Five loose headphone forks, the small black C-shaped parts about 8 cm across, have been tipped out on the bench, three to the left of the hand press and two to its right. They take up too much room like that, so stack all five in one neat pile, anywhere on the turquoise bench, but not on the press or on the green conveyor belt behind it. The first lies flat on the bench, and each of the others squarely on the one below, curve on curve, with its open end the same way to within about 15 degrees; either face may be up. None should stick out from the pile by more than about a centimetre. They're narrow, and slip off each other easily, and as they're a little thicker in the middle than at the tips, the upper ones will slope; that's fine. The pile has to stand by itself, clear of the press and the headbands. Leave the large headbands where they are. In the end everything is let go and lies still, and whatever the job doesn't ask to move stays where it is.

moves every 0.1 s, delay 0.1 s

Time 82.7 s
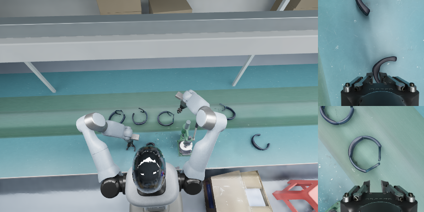C556 R543778423487598518560494580025e563654336 L436833368497600502486502401015e403675344

L525474501506512495490
L532477500507515494490
L531481499506515495490
L529483500506515495490e496493491
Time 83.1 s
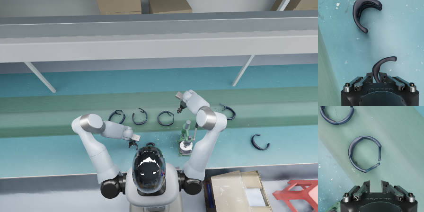C556 R543778423487598518560494580025e563654336 L447824369505599510468512406015e403669340

L528484500507515495490e494494491
L524487499508514495490
L521488498508515496490
L517491498508514497490
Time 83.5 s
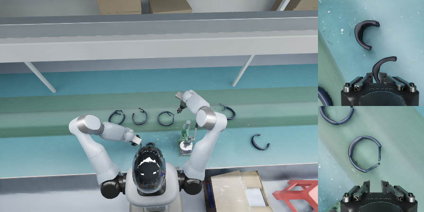C556 R543778423487598518560494580025e563654336 L456818369515597519450524417015e402666337

L513492499508514497490
L507496497504508498490e494500497
L502499497e495502498
hold
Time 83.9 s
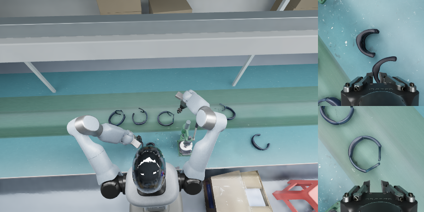C556 R543778423487598518560494580025e563654336 L459816369520595524441531426015e401665335

L502500499
hold
hold
hold
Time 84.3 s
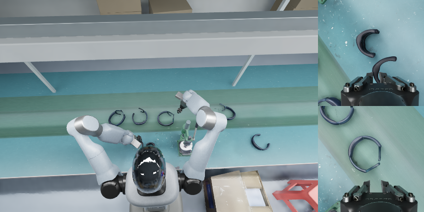C556 R543778423487598518560494580025e563654336 L460816369521595524441532426015e401665336

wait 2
L512502500
L525503501
L532503502
L531503503501501500490
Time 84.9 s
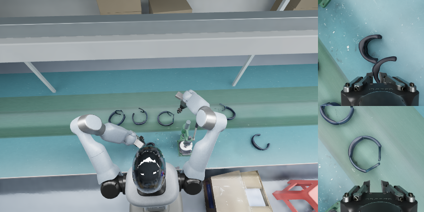C556 R543778423487598518560494580025e563654336 L468817368520595524441531425015e405668339

L530504503e506516516
L528504502e503517515
L519502502
L515502503500501500490
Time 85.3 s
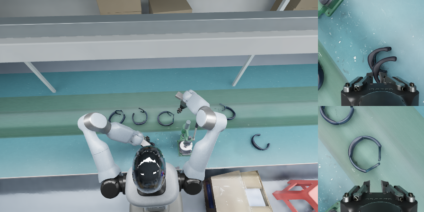C556 R543778423487598518560494580025e563654336 L478818368521595524440532426015e409672345

L514503503
L514503503
L511503502e501509506
L506505503e498510505
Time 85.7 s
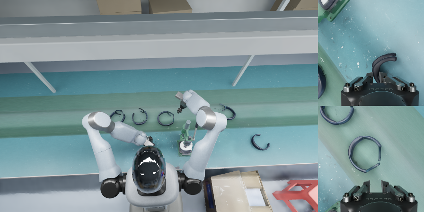C556 R543778423487598518560494580025e563654336 L483819368520595524440531427015e412674347

L503506502
L501505503
L501505503
L501504502
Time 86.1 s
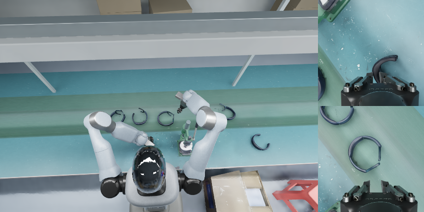C556 R543778423487598518560494580025e563654336 L484822369521595524440532427015e412677349

L500504502
L500505502
L499504502
L499502502501500500514
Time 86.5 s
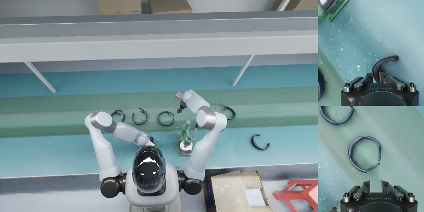C556 R543778423487598518560494580025e563654336 L485823369521595524440532427015e412679350

L499501502501500500511
L499501500500500500510
hold
hold
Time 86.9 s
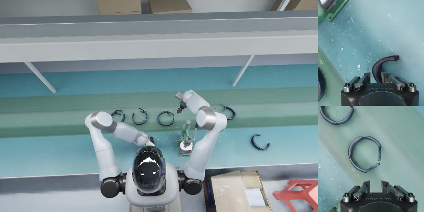C556 R543778423487598518560494580025e563654336 L485823369521595525440532427025e412678350

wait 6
L498491499
L497483498
L495473499
L494468499
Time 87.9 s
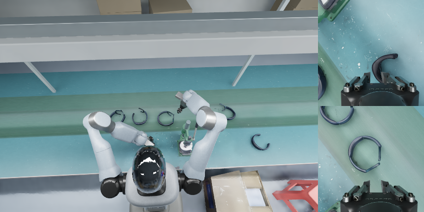C556 R543778423487598518560494580025e563654336 L483818369521595524440532427026e410674346

L492469504
L491473506
L492479506
L492483505
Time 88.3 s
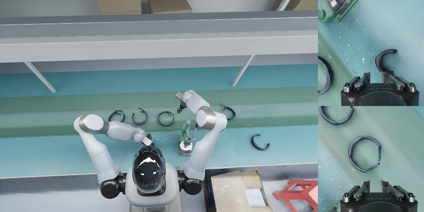C556 R543778423487598518560494580025e563654336 L480808370521595524440532427026e405667339

L494486504
L494488504
L497493502
L499497501
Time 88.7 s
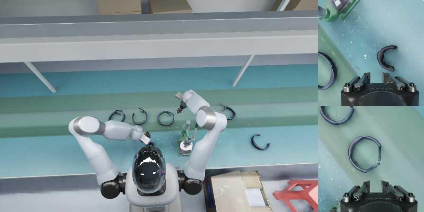C556 R543778423487598518560494580025e563654336 L477803372521595524440532427026e403664335

hold
hold
hold
hold
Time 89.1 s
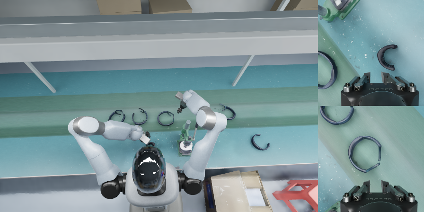C556 R543778423487598518560494580025e563654336 L477803372521595524440532427026e402663335

hold
hold
hold
hold
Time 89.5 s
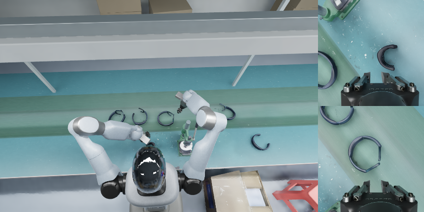C556 R543778423487598518560494580025e563654336 L477802372521595524440532427026e402663334

hold
hold
hold
hold
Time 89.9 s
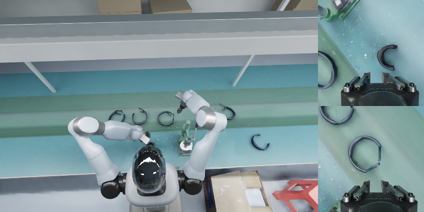C556 R543778423487598518560494580025e563654336 L477802372521595524440532427026e402663334

done
